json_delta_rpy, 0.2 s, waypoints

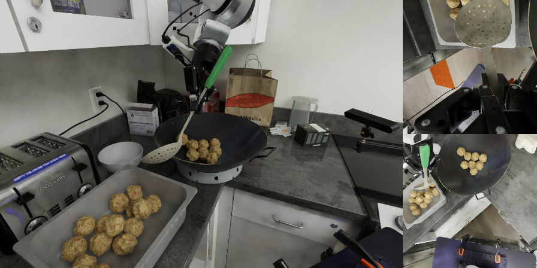R 488 161 320, -46 43 -77, 33 -73 -60, 17. Camera 47 362 492, 80 -39 -46, -44 -90 1

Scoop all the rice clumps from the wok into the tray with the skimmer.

{"arm": {"position": {"x": 22.4, "y": -38.7, "z": 13.5}, "rotation": {"roll": -3.0, "pitch": -3.4, "yaw": -0.8}, "grip": 0.00}}
